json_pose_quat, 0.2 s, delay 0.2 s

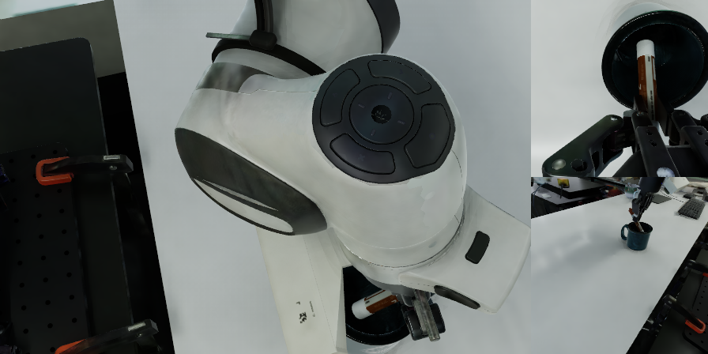R 469 -144 119, 22 -2 -97, 0 100 -2, 16. Camera 296 -297 763, 10 41 -91, 97 -24 0
{"arm": {"position": [0.469, -0.144, 0.119], "rotation": [0.112, -0.003, 0.994, -0.011], "gripper": 0.016}}

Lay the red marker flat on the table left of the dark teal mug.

{"arm": {"position": [0.476, -0.139, 0.179], "rotation": [0.026, 0.008, 1.000, -0.001], "gripper": 0.000}}
